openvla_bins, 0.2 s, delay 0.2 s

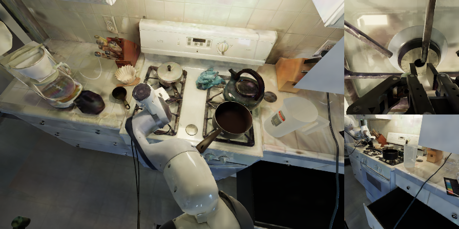R -88 -17 897, 6 18 98, -98 -16 9, 21. Camera 804, 0 -47 -89

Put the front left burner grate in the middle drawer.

128 128 127 128 128 128 178
